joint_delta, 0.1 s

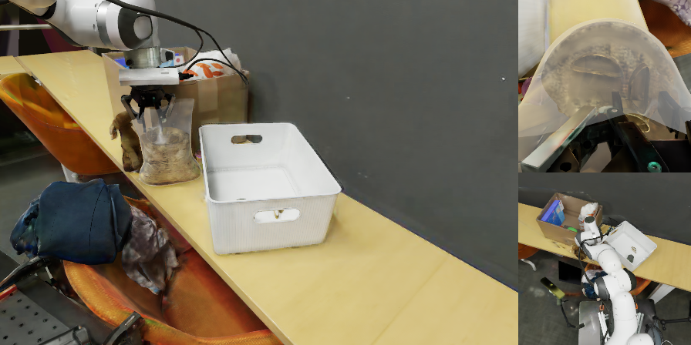R joints 11 50 9 -68 -9 117 -29, 726 216 166, -1 0 -100, -75 66 1, 40. Camera 172 -446 549, 73 42 -54, 52 -85 5

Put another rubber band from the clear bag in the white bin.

R498493498469496533504499
